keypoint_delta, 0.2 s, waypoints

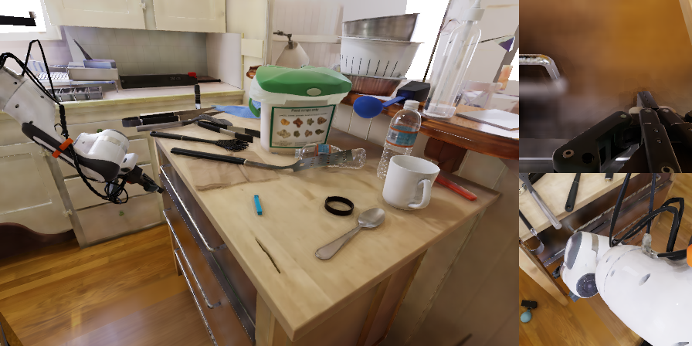R -390 580 908, 58 74 34, -52 1 86, 0. Camera 310, 2 47 88, 100 -4 0

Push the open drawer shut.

R512494516506494502501494509
